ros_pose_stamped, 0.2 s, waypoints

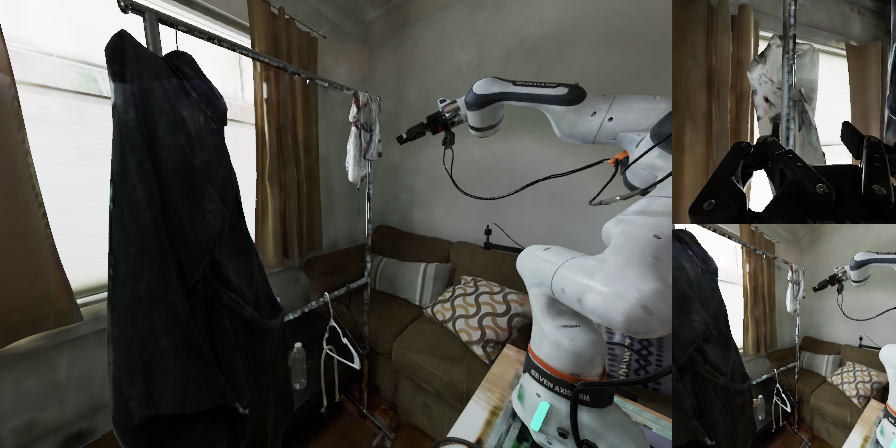R 548 -122 1014, 80 46 -39, -50 87 -1, 68. Camera -32 646 862, 78 -60 -19, -61 -79 0
pose: {position: {x: 0.5484, y: -0.1223, z: 1.0137}, orientation: {x: -0.220, y: 0.805, z: 0.137, w: 0.533}}
gripper: {position: 0.0679}

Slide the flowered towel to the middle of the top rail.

pose: {position: {x: 0.5503, y: -0.1163, z: 1.0199}, orientation: {x: -0.223, y: 0.800, z: 0.149, w: 0.536}}
gripper: {position: 0.0689}
